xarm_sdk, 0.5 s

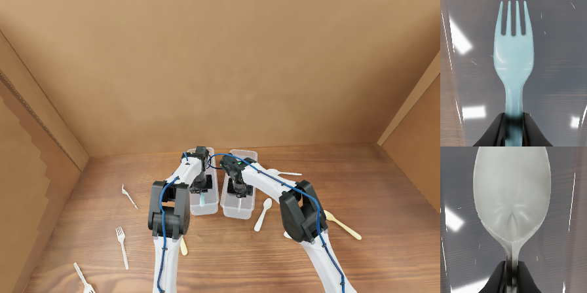R 452 -4 40, 24 -6 -97, -19 -98 1, 8. L 473 166 35, 12 1 -99, 6 -100 -1, 12. Camera -53 73 843, 71 0 -71, -3 -100 -4
right.set_servo_cartesian([452.0, -4.5, 39.7, 179.2, -14.5, -11.0])
right.set_gripper_position(68)
left.set_servo_cartesian([473.3, 165.5, 35.3, -179.6, -6.9, 3.5])
left.set_gripper_position(109)

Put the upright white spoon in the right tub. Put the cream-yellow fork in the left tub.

right.set_servo_cartesian([452.6, -4.7, 87.0, 181.8, -17.6, -11.7])
right.set_gripper_position(184)
left.set_servo_cartesian([473.7, 165.8, 87.9, -180.2, -9.2, 3.5])
left.set_gripper_position(230)
